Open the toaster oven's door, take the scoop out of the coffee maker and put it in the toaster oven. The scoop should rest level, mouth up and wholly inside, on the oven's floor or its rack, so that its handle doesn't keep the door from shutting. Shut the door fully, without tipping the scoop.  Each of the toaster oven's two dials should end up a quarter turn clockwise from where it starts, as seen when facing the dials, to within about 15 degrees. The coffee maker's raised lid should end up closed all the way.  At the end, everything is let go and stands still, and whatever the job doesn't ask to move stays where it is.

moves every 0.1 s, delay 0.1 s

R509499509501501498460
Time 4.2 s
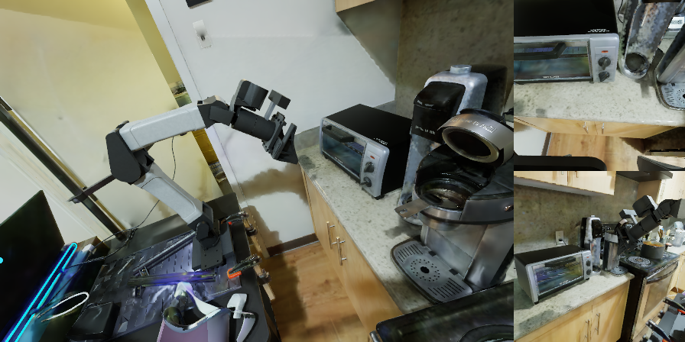C532 R504580386572567518523501403073

R518498517502501497460
R530502534503500497460
R539510548503499500463
R542517557502499502484
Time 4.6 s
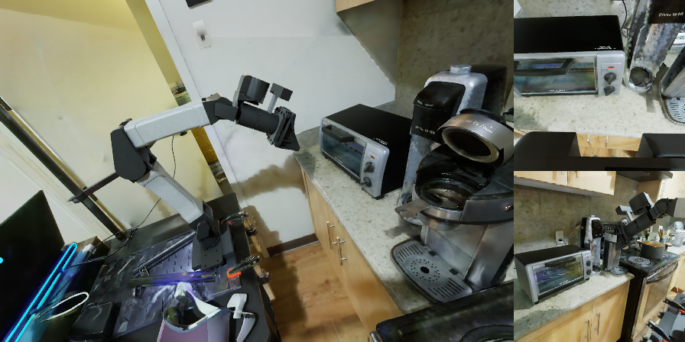C532 R511577394576561521525502403008

R543519559502499503500
R544517559502499502500
R545516559502499501500
R544518557501499501500
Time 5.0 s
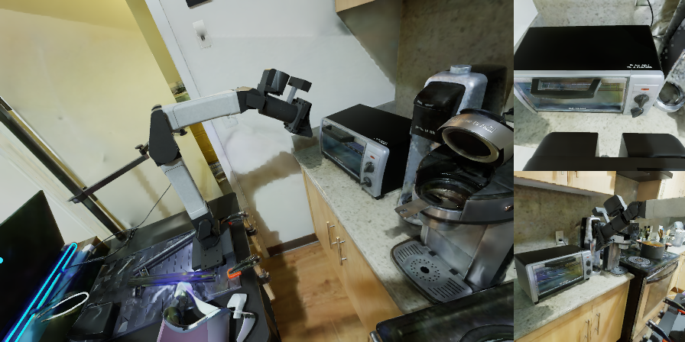C532 R525580414575560527530505405000

R544521554501499501500
R543525545
R541529538499500502500
R537531529
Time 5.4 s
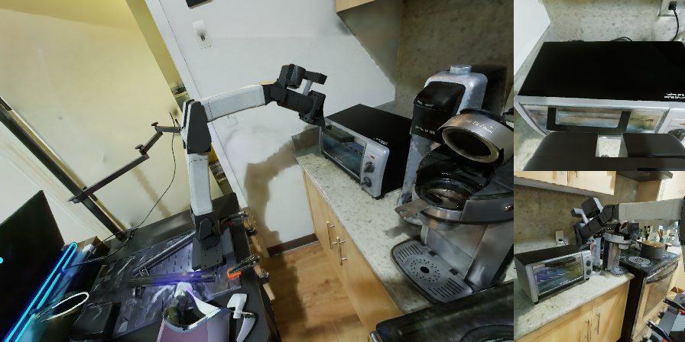C532 R540583432575558531534506406000

R533533523499501502500
R525534516
R520535512
R516535508499501503500
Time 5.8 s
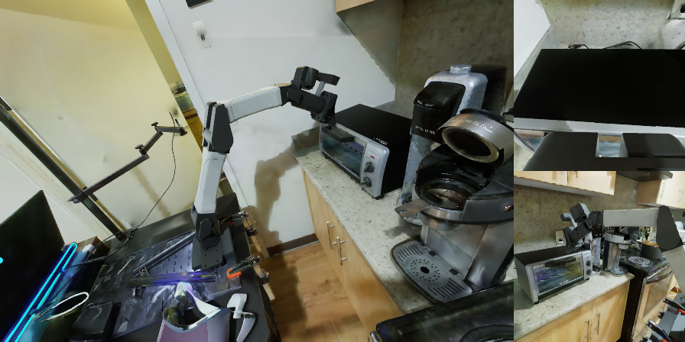C532 R551590439575558531534506406000

R515536506498501503500
R509531503498501503500
R506525502498501503500
R503520500498501503500
